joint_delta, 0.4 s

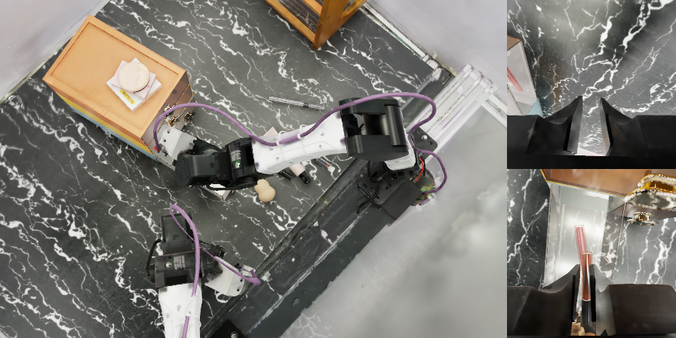R joints 53 110 74 -20 27 21, 326 9 59, 67 11 -74, 34 -93 17, 13. L joints -37 72 51 -61 8 116, 195 165 90, 2 -18 -98, -44 88 -17, 22. Camera 46 119 1264, 14 -15 -98, -71 -70 0

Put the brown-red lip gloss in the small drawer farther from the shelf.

R508508484544525497487 L500500500500500497499
